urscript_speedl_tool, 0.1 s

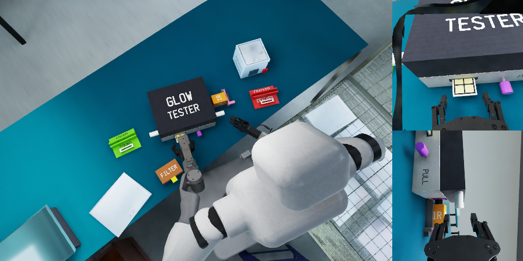R 177 1150 378, -84 3 54, -1 -100 4, 41. L -55 1204 284, -24 60 76, 95 0 30, 68. Camera 1263, 1 96 27, 100 -1 0

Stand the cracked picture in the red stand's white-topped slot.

speedl(in_tool([0.000, 0.000, 0.000, 0.00, 0.00, 0.00]), a=5) # right
rq_move(106) # right
speedl(in_tool([0.002, -0.005, 0.034, 0.02, 0.00, 0.00]), a=5) # left
rq_move(14) # left
